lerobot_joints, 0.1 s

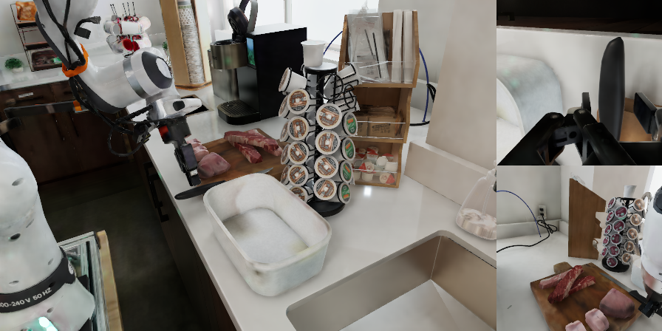R joints 24 2 15 -145 -33 124 62, 350 168 65, 7 -51 -86, 0 86 -51, 47. Camera 199 -550 512, 34 80 -50, 90 -43 -8
{"j1.pos": 24.1, "j2.pos": 1.6, "j3.pos": 15.1, "j4.pos": -144.6, "j5.pos": -33.4, "j6.pos": 124.3, "j7.pos": 62.2, "grip.pos": 53}

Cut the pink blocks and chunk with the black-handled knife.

{"j1.pos": 22.9, "j2.pos": 4.2, "j3.pos": 14.4, "j4.pos": -145.7, "j5.pos": -36.3, "j6.pos": 128.0, "j7.pos": 64.4, "grip.pos": 54}
